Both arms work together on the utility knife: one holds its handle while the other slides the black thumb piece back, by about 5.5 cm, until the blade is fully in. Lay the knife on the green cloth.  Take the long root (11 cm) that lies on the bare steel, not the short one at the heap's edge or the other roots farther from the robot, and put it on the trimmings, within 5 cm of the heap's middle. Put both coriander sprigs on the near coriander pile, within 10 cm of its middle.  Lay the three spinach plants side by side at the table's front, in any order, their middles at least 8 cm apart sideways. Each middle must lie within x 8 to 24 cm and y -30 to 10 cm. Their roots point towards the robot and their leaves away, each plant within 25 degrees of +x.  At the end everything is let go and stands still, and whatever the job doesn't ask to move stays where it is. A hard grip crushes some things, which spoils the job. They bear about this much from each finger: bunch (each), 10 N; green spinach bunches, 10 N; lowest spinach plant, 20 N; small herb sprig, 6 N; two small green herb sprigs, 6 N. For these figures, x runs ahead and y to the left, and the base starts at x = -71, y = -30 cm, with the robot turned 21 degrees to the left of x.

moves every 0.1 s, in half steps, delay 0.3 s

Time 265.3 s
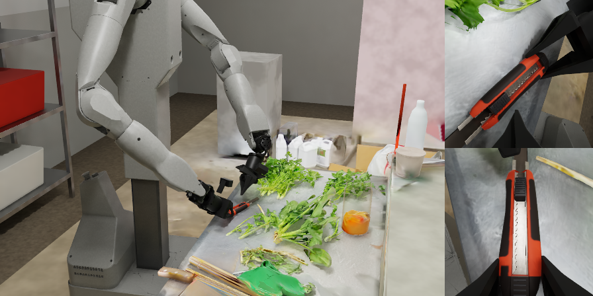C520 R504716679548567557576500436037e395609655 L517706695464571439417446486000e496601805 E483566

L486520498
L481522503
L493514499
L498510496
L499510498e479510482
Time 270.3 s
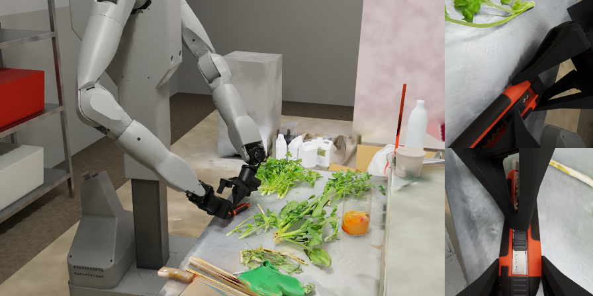C520 R504716678548567557576500435037e395609654 L508712682463570439418445487000e484606791 E483566

R510498484 L557428561503490494500
R506498490 L562430567503484489500
R504474487 L554436569502484490500
R503452485 L547438568502484490500
R508424460499512498490 L542442568503484492500
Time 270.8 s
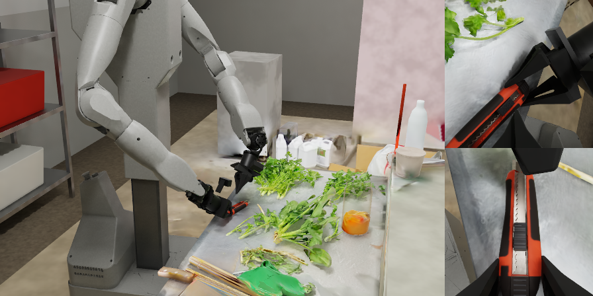C520 R503716680547566558577501436037e394608653 L515696689470572438416449482000e489606809 E483566

R512412428500526500490 L539442565503484492500
R511412413498532501490 L545446569502484490500
R506420416498530501490 L547448568502484490500e510474580
R506434413500530500490 L548454574504484491500e514468578
R510446407502530499490 L554456578503484489500
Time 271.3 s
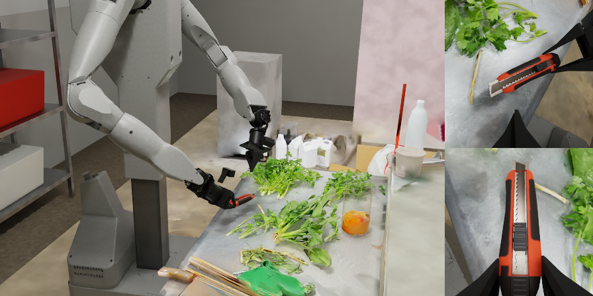C520 R507698666557567547563500423037e386602647 L529679704489575435415459467000e492603833 E483566

R513470396500530500490 L564456579502484487500
R517484390500530500490 L558464580502484490500
R522492387500532500490 L555476584503484489500
R527492384500534500490 L549486585504482491500e499470564
R529492388502534499490 L549490585503482492500e498468562
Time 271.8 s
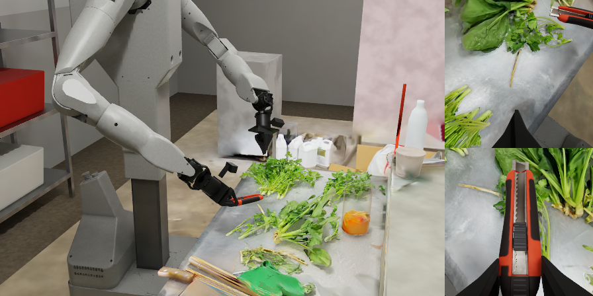C520 R509690643566568532543500410037e382597643 L542670720504577437416468456000e492598848 E483566

R530492394503532496490 L553490588502484490500
R530492389501532497490 L563484587502484487500
R531492387501532497490 L559488587502484487500
R532488384501534497490 L553490585503484489500
R535486385501534497490 L549494585503482489500
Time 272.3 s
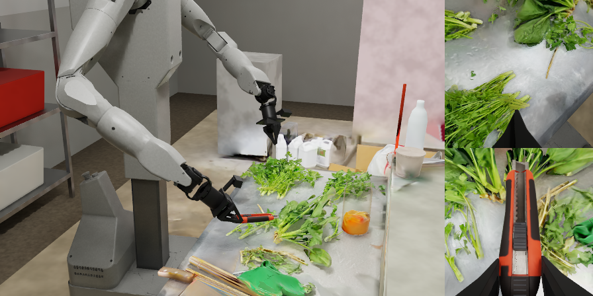C520 R513691614572568510515500401037e387599643 L555667739521578441421477443000e490593861 E483566

R534488388501532497490 L552492586503482489500
R536488387500532496490 L551492584502484490500
R533504399500528496490 L552492586502484490500
R532522414501524497490 L554492587503484489500
R525542453501514497490 L554492587503482489500
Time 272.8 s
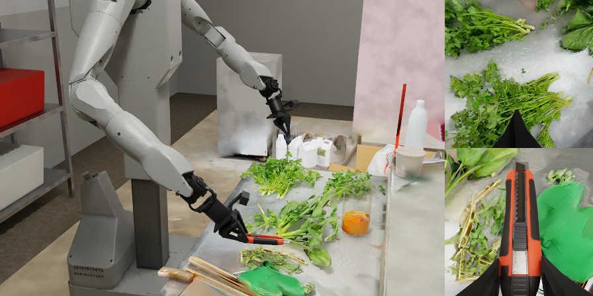C520 R518691582572569487483498401037e402602645 L570665760539576448429488430000e487589871 E483566

R519558485 L554492587503482489500
R514554506 L552492586503484489500
R513542507 L552492586503484489500
R513524502 L542492573503486492500
R514514497 L533494559501488493500
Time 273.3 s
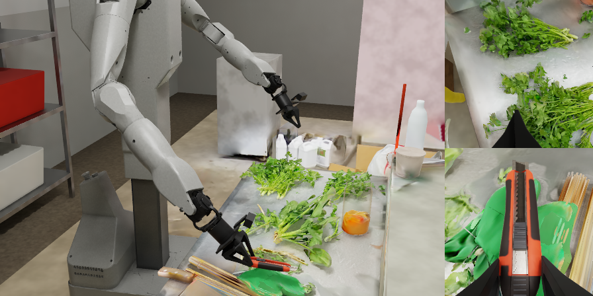C520 R520703572570569480474499403037e418604647 L582663778552573456438496421000e485586877 E483566

R510504497 L516496530500494496500
R507498501 L503498510
R506496503
R504498503
R504496503
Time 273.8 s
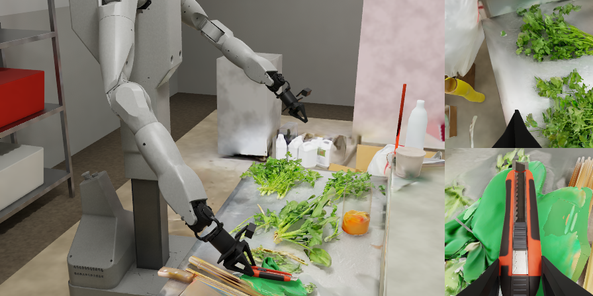C520 R522707572571567480474499403037e427604649 L589662789560570462445501416000e484584880 E483566

R504498503
hold
R504496503
hold
hold
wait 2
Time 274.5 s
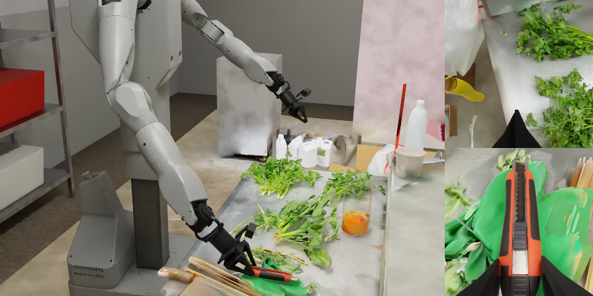C520 R522707572571567481474499403037e427604649 L589662789560570462445501416000e484584880 E483566

hold
hold
R500498500500500500514
R502498499500500500512
R499498498500500500509
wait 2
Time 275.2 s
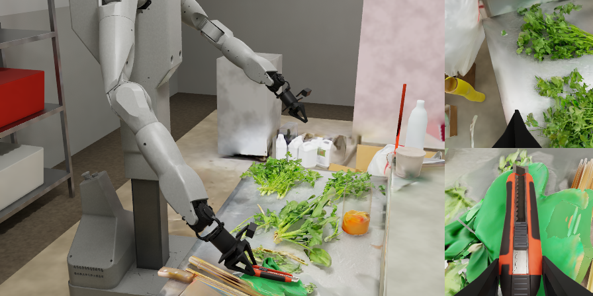C520 R522707572571567481474499403048e427605649 L589662789560570462445501416000e484584880 E483566

hold
R500476500
R500458500
R496432502499488503500
R484418490497482508500
R477432521496474509500
